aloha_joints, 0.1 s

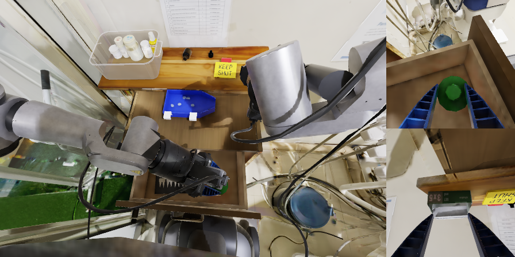R joints -106 -54 104 -121 140 -78 30, 497 -142 57, 73 -14 -67, 19 98 0, 60. L joints -71 57 -97 -125 -107 -22 -67, 186 -34 -85, -16 -68 -71, -97 23 0, 44. Camera 135 -10 444, 39 13 -91, 10 -99 -9
[-1.231, 0.998, -1.691, -2.173, -1.862, -0.381, -1.161, 0.43, -1.858, -0.945, 1.813, -2.119, 2.444, -1.357, 0.520, 0.59]

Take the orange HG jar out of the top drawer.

[-1.226, 1.002, -1.694, -2.172, -1.856, -0.370, -1.146, 0.00, -1.847, -0.940, 1.821, -2.115, 2.467, -1.357, 0.531, 0.98]
